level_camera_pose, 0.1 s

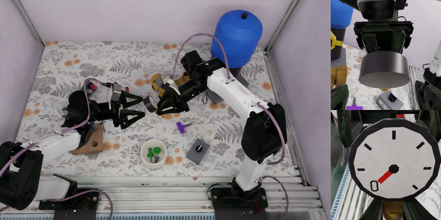R 10 726 412, -80 50 -33, -16 35 92, 18. L -55 703 408, 99 -3 16, 14 -35 -93, 75. Camera 956, 3 87 49, 100 -4 0
R502682353420550467484535592018 L486676352599497516514465407075

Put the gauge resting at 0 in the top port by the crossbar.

R502682353420550467484535592000 L490675353598496518515466407076
